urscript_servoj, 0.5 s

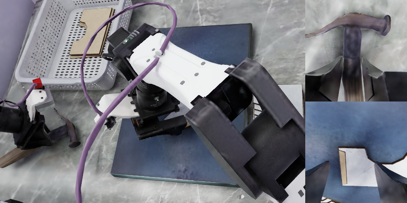R joints 47 124 103 -65 -17 -71, 273 23 62, -16 25 -95, 87 50 -2, 73. L joints 22 87 47 -48 30 75, 237 343 33, 22 -46 -86, -82 -57 9, 30. Camera -19 -189 717, 43 33 -84, 13 -95 -30
servoj([0.8259, 2.1600, 1.7989, -1.1333, -0.2943, -1.2420]) # right
rq_move(39) # right
servoj([0.3839, 1.5184, 0.8174, -0.8416, 0.5303, 1.3144]) # left
rq_move(167) # left

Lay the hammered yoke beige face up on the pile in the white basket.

servoj([0.8293, 2.1652, 1.8007, -1.1277, -0.2901, -1.2392]) # right
rq_move(42) # right
servoj([0.3875, 1.5537, 0.7908, -0.8869, 0.6289, 1.3282]) # left
rq_move(255) # left
